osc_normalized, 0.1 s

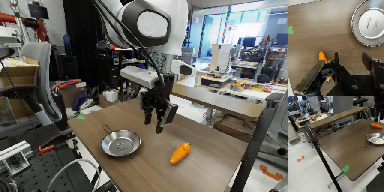R 541 -65 107, -14 1 -99, 8 100 0, 55. Camera 276 -330 356, 60 70 -37, 76 -65 1

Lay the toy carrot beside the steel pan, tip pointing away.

[0.081, -0.092, -0.045, 0.003, -0.038, 0.044, -0.61]
